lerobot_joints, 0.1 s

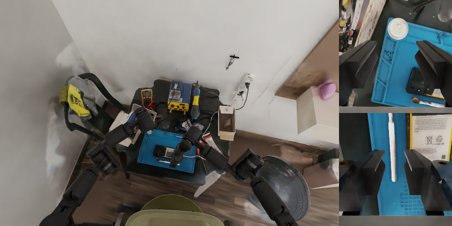R joints -32 104 33 -61 45 97 -20, 380 17 59, 3 15 -99, 98 -18 0, 23. L joints -145 -97 145 -71 -32 104 -61, 549 183 126, 17 2 -99, 9 -100 0, 46. Camera 79 26 1257, 46 2 -89, 6 -100 1
{"right_j1.pos": -31.6, "right_j2.pos": 104.1, "right_j3.pos": 33.5, "right_j4.pos": -61.5, "right_j5.pos": 44.6, "right_j6.pos": 97.0, "right_j7.pos": -20.0, "right_grip.pos": 30, "left_j1.pos": -145.0, "left_j2.pos": -97.2, "left_j3.pos": 145.2, "left_j4.pos": -70.9, "left_j5.pos": -32.3, "left_j6.pos": 103.8, "left_j7.pos": -61.4, "left_grip.pos": 60}

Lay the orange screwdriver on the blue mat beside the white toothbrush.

{"right_j1.pos": -35.6, "right_j2.pos": 101.8, "right_j3.pos": 37.6, "right_j4.pos": -68.0, "right_j5.pos": 38.7, "right_j6.pos": 99.1, "right_j7.pos": -10.8, "right_grip.pos": 32, "left_j1.pos": -145.0, "left_j2.pos": -97.7, "left_j3.pos": 145.0, "left_j4.pos": -70.8, "left_j5.pos": -32.7, "left_j6.pos": 103.7, "left_j7.pos": -61.3, "left_grip.pos": 60}
